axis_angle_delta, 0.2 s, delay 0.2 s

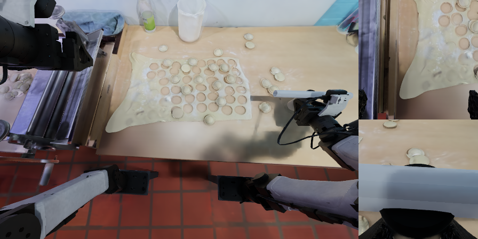R 312 -429 79, 91 5 -40, 5 -100 -1, 43. L 270 270 310, 47 0 -88, 1 -100 1, 94. Camera 54 3 553, 34 4 -94, 5 -100 -3

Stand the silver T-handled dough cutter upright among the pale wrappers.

right position: -0.2 0.1 -2.4; rotation: 0.51 0.78 -0.36 1.3; gripper: 0.0
left position: 0.0 0.0 0.0
